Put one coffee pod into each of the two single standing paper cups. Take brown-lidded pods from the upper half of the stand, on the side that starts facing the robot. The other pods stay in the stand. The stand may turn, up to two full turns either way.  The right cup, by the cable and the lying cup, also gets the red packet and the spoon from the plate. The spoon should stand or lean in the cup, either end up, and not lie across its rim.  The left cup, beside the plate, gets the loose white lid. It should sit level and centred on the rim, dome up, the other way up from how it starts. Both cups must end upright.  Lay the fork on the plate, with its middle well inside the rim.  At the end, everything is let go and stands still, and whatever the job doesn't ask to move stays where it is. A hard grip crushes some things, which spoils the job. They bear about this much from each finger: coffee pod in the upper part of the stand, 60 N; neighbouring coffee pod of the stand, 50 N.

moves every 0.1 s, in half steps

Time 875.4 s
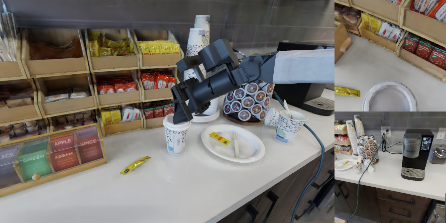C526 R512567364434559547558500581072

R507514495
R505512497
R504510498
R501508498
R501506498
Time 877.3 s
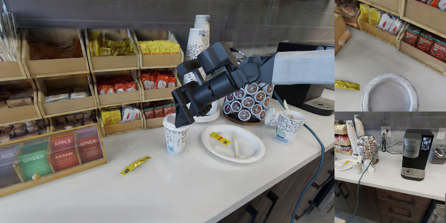C526 R513570362436563545558500581072

R496484502
R496486502
R499492502
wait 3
R504484495
R509470492
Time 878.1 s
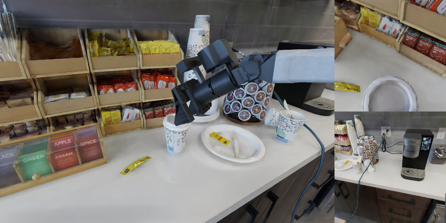C526 R513568363436562546558500581072

R529456478502500501500
R547442466505500504500
R547438466505500507500
R540428471508500509500
R528430482510500513500
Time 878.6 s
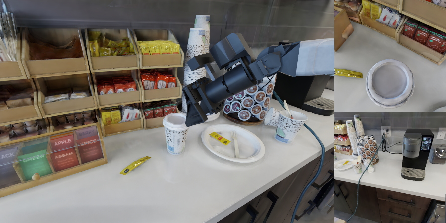C526 R521565357438564545558500582072

R531448479508500509500
R530460480505500507500
R523464482505500507500
R517466489505500507500
R515466489505500507500
